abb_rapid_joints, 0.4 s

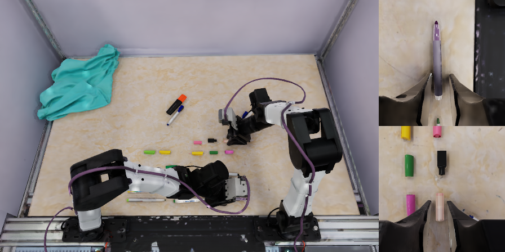R joints 10 107 59 -31 -48 -74, 316 -145 22, -1 76 -65, 100 -1 -3, 24. L joints -73 107 55 5 12 12, 96 -117 19, -2 -69 -72, -100 1 2, 23. Camera -156 -26 969, 49 2 -87, 0 -100 -3
T_ROB_R: MoveAbsJ [10.0,106.9,59.2,-31.1,-47.6,-74.5], vmax, fine, tool0;
T_ROB_R: g_MoveTo 23.6;
T_ROB_L: MoveAbsJ [-73.0,107.2,54.5,4.8,11.8,12.4], vmax, fine, tool0;
T_ROB_L: g_MoveTo 22.6;

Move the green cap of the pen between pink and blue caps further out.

T_ROB_R: MoveAbsJ [10.1,103.5,61.8,-34.8,-47.6,-74.4], vmax, fine, tool0;
T_ROB_R: g_MoveTo 23.7;
T_ROB_L: MoveAbsJ [-73.0,103.9,56.7,1.7,11.3,12.4], vmax, fine, tool0;
T_ROB_L: g_MoveTo 24.0;
